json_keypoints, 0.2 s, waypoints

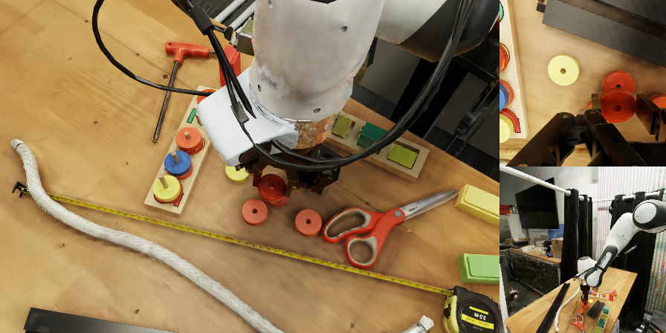R 582 30 52, 1 -6 -100, -49 87 -6, 35. Camera 766 185 555, -31 -34 -89, -74 68 0
{"arm": {"points": [580.6, 37.7, 172.1, 595.9, 6.2, 54.0, 568.9, 54.3, 50.7]}}

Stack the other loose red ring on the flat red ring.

{"arm": {"points": [571.0, 30.8, 162.0, 575.7, 22.0, 41.9, 565.9, 39.6, 42.0]}}
